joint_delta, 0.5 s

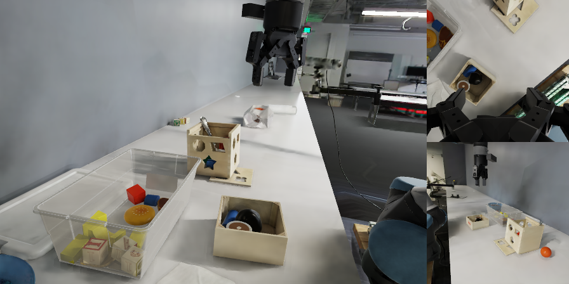R joints -205 -115 100 -76 -91 18, 332 -8 317, 0 -2 -100, -68 -73 1, 85. Camera 302 620 361, 23 -93 -29, -96 -26 7

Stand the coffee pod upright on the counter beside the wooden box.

R587485597407502334473
